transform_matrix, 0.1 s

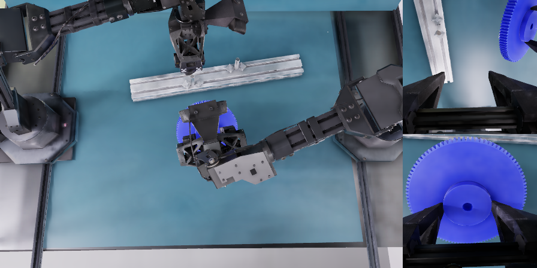R -54 -5 136, 59 7 -80, 21 -97 8, 60. L 88 41 238, -16 -1 -99, -98 -13 16, 54. Camera -296 15 954, 28 0 -96, 0 -100 0
right matrix: 0.778 0.213 0.591 -0.054 0.216 -0.974 0.066 -0.005 0.590 0.077 -0.804 0.136; gripper: 0.060
left matrix: 0.130 -0.979 -0.160 0.088 -0.991 -0.130 -0.005 0.041 -0.016 0.160 -0.987 0.238; gripper: 0.054

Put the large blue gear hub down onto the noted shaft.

right matrix: 0.647 0.182 0.741 -0.046 0.161 -0.982 0.101 0.006 0.745 0.054 -0.664 0.149; gripper: 0.020
left matrix: 0.128 -0.970 -0.205 0.071 -0.992 -0.128 -0.012 0.035 -0.015 0.205 -0.979 0.242; gripper: 0.055
